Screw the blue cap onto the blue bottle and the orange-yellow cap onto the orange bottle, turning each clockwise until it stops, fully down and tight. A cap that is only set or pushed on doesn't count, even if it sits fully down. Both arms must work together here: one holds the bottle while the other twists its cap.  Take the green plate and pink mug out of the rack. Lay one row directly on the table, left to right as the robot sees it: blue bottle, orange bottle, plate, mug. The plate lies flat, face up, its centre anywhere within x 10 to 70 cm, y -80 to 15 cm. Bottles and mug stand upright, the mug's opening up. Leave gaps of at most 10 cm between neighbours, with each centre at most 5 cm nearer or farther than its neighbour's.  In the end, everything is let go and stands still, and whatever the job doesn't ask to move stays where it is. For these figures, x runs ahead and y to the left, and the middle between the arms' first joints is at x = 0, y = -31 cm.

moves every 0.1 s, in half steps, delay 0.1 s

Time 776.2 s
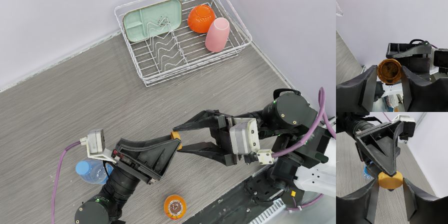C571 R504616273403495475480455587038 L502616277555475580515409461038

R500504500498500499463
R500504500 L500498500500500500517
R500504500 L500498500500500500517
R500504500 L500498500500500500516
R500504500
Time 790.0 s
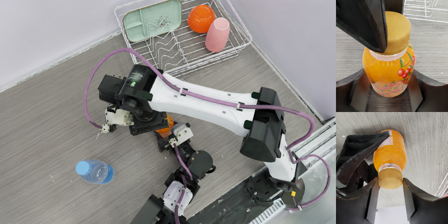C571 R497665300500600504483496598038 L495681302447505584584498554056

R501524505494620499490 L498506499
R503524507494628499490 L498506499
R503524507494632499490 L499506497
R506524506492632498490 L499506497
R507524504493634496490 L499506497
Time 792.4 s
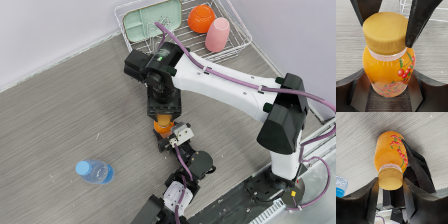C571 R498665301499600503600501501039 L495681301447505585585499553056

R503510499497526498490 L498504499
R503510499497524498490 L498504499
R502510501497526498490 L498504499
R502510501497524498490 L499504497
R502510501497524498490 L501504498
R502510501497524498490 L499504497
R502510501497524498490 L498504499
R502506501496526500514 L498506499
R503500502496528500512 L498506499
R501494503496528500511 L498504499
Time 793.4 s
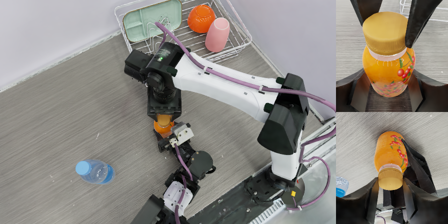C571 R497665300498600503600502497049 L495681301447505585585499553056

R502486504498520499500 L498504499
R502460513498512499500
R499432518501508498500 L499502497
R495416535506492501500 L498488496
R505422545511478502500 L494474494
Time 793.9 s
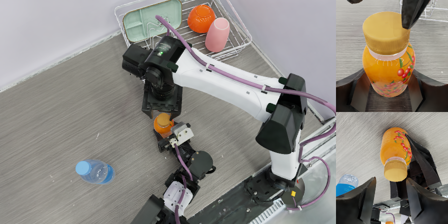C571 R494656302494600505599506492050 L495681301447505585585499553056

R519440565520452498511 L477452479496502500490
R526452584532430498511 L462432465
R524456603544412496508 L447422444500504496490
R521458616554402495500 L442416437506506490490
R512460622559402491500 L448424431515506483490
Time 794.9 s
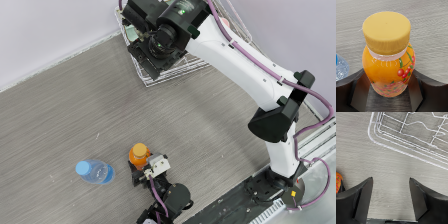C571 R496641335476589538564485575060 L476680273448514584585514550056

R490462663589418465500 L521490496523502477490
R489450664593422466500 L520500505520502479490
R485440667597428463500 L519500511517504484490
R483434667600432462500 L519500511513506487490
R479434662598442461500 L521500512509508489490
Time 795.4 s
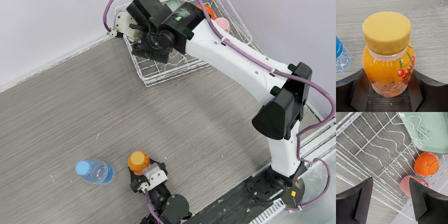C571 R496646360473576559513443581060 L476681271446509584584504554056

R481442655595450459500 L521498512505510491490
R483440628582464468500 L521498512504510493490
R485450606568474476500 L521498512502510492490
R490460574546486486500 L519498514502510492490
R493474550530494493500 L519498514502510492490
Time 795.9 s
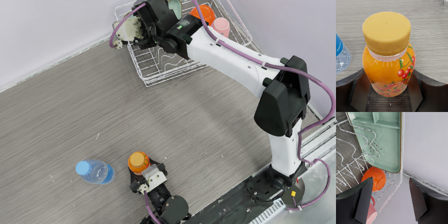C571 R493641379468555577480417552060 L476681271446509584584503554056

R499484532520500498500 L519498514502510492490
R503486525515502502500 L521498512502510492490
R504490524511504505500 L521498512502510492490
R506492520509504505500 L521498512502510492490
R506492518507506504500 L519498514502510492490
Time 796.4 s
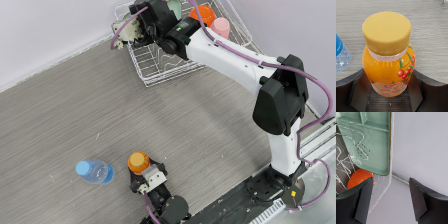C571 R492639381467551579477414546060 L476681271446509584584503554056

R506496513505504503500 L519498514501510494490
R503502507 L521498512501510494490
R499504502 L521498512502510492490
R498504499 L519498514501510494490
L519498514501510494490
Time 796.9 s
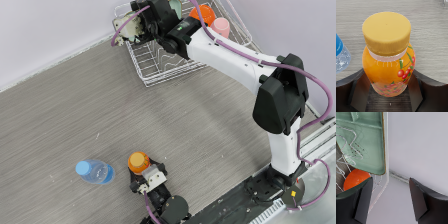C571 R493639383468548581480413544060 L476681271446509583584503554056

L521498512501510494490
L521498512501510494490
L519498514501510494490
R499506506 L514498508502508497532
R494512513 L509498505501504498532
R490526536500502500500 L504498500501502498530
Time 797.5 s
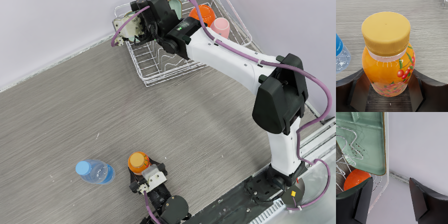C571 R493640384468549581479413544060 L475684270446511584584509553083

R484536558 L508476510510498492500
R478530571 L512474512511500490500
R477522573504502505500 L512474512509502489500
R475506560505500508500 L516468500507506488500
R474496550506498509500 L520462491504512486500
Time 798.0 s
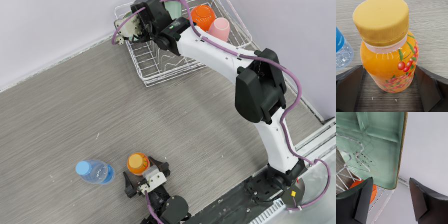C571 R491652395472551581479414546060 L475684269445511583584508554086

R478496536503496507500 L527452472497522482500
R480500530501496505500 L538442465493530477500
R483496525502496504500 L548430456492536471500
R488496516 L556418457496536465500
R493490508 L556402462499530467500
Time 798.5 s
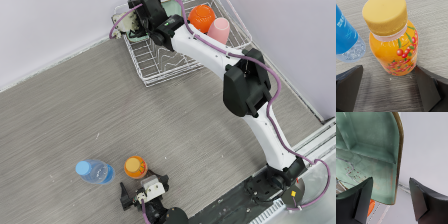C571 R488656401472549582480413545060 L476679258458524588591516539086

R492482505 L551394466498526476500
R493478503 L543402479501518482500
R493478503 L538408495504512486500
R493482503 L538424511510506483500
R493482503 L535434519516504477500
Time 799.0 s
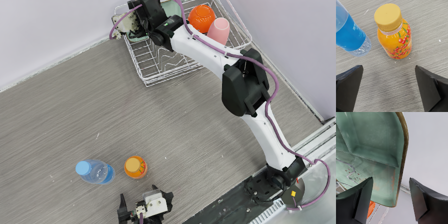C571 R488656401471549582480413545060 L478670250467532589594523526086

R496484502 L537438525519502472500
R497490501 L541434529524500468500
L541430532526500464500
L545428534527500463500
L543432533527500463500
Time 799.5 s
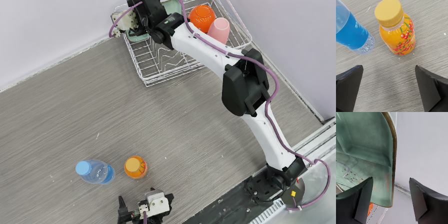C571 R487654402470549582480413545060 L479669250467533589594524526086

L534448525522500471500
L523472516514500481500
L514488511509500489500
L509492508507500492500
L506496506505500496500
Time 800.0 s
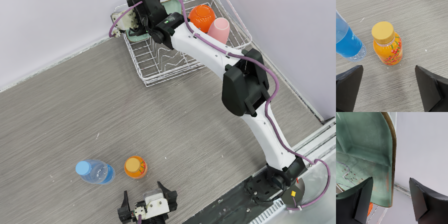C571 R487654402470549582480413545060 L482663253471529591596510527086

hold
hold
L497506498
L495508497
L495508497497500505500
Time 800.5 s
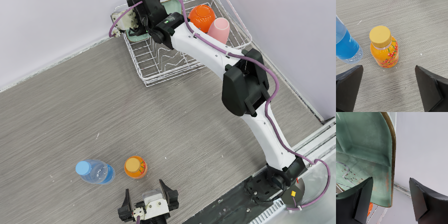C571 R487654402470549582480413545060 L483662254472527592596507528086

L495508497497500505500
L495506497
L495506497
L497504498
L497504498
L497504498
L497504498
L497504498
R500500500500500500460 L497504498
R500500500499500502460 L497504498
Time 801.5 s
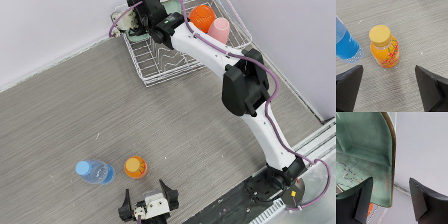C571 R487654402470549582480413545050 L483662254472528592596508527086

R500500500499500502460 L497502498
R500498500502500501478 L497502498
R499494502502500501482
R499496502502500501488
R499496502502498501488
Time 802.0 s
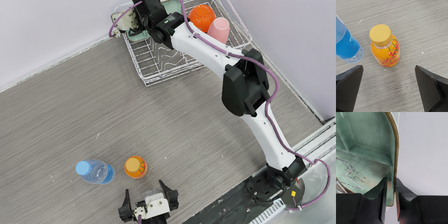C571 R487654401470550581480413546013 L483662253471528592596509527086

R499496502502498501488
R498486503503500502490
R498476503
R498450503508500502490
R498424503511500505490
R497402505515500507493
R499380506520500510500
R500360504523500512500
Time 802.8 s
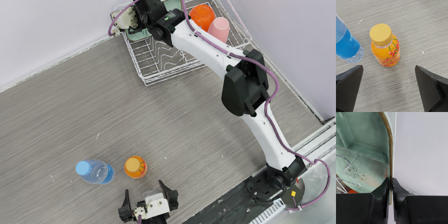C571 R487652401470552580478414547004 L483663253471528592596509527086

R501344503528500515500
R504332498532502517497
R508322491537502520497
R513312487541502520497
R517292480547504524497
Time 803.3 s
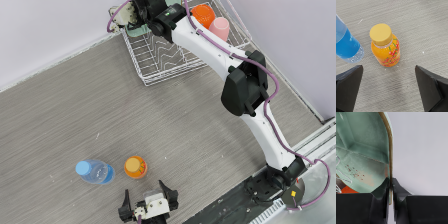C571 R487647401470550581476414545004 L483663253471528592596509527086

R516284482547504526497
R514284481546506528497
R510302483543506526497
R508326486538506526497
R507346488535504524497
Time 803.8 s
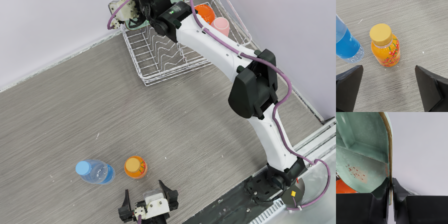C571 R488637400468543584478410538004 L483663253471528592596509527086

R509356489531504521497
R509354489531504521497
R509348489532504524497
R509352489532504524497
R508362491529504522497
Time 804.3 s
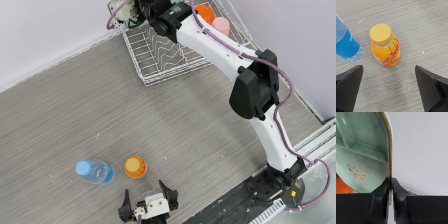C571 R489633399468540586479409535004 L483663253471528592596509527086

R506388494524504519497
R503426499517502515497
R500466504508500510497
R496496507
R494512506
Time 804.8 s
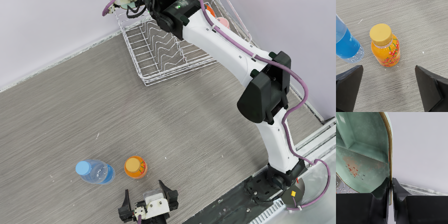C571 R490617398467526591488404524004 L483663253471528592596509527086

R495514504
R495514504
R503508490495500497497
R513500475492502498497
R536490437487508494497
R559478400481514493497
R578470367475520492497
R585462355474524493497
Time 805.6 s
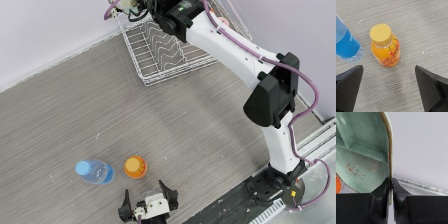C571 R494616389470533589485406530004 L483662253471528592596509527086

R594478353468530495497
R603516354461536488497
R609566355449540483497
R612602355440544475497
R610628354434548474497
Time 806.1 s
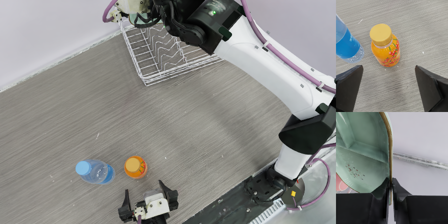C571 R506603363479544588497410544004 L483662253471528592596509527086

R613632353429550474497
R614630351430554476497
R615616352431558479497
R610620354429560485497
R604626352426560488497
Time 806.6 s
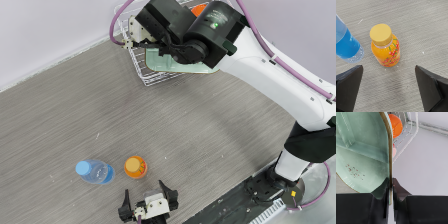C571 R518621340498573569510432572004 L483662253471528592596509527086

R594634356425558489497
R589642357422556490497
R584648357418556492497
R579646358415558497497
R569646364415560505497
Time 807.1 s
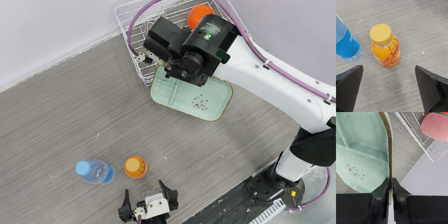C571 R524641320503593538537464585004 L483662253471528592596509527086

R558644369416562512497
R540644372418562520497
R525642370419560526497
R511638373420558531497
R500632376422556537497
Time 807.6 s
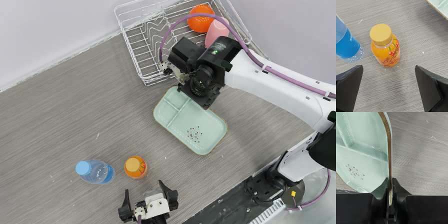C571 R528665306489599506567502575004 L483662253471528592596509527086

R496614390428548534497
R496598402435540531497
R500572416445526521497
R506558424450516514497
R515548425454510507497
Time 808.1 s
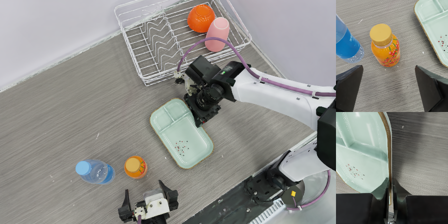C571 R524681301467594495576529559004 L483662253471528592596509527086

R523552423452506501497
R532552416451504496497
R539550413449504492497
R540548414451504489497
R544546417451502484497
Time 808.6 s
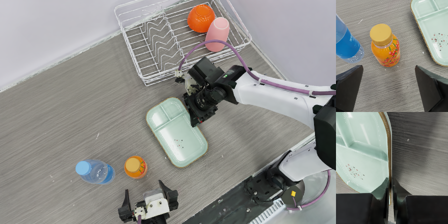C571 R521683302459591495573536558004 L483662253471528592596509527086

R545544415452502483497
R545544415452502483497
R546542416452502483497
R546542416452502483497
R545538418455502482497
